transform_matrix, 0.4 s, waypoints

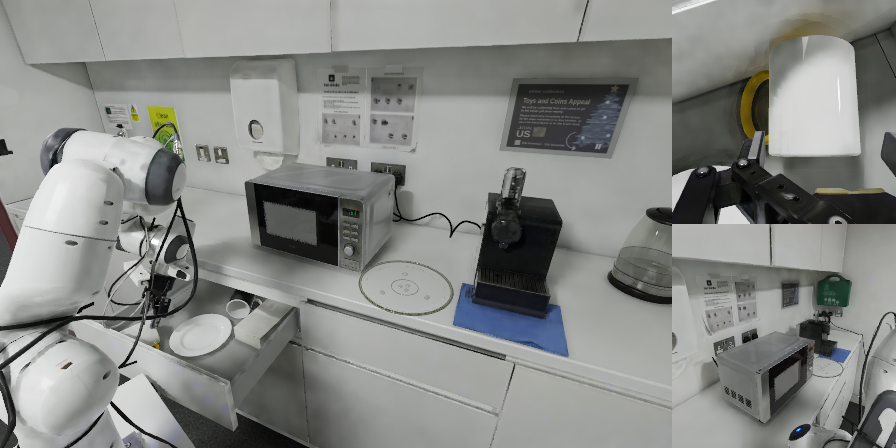R 242 437 -116, -50 2 -87, 5 100 0, 87. Camera 38 -539 580, 67 61 -42, 67 -74 -1
matrix: -0.867 0.049 -0.496 0.242 0.043 0.999 0.024 0.437 0.496 -0.001 -0.868 -0.116; gripper: 0.087

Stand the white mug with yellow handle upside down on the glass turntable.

matrix: -0.869 0.049 -0.493 0.225 0.043 0.999 0.023 0.436 0.493 -0.001 -0.870 -0.136
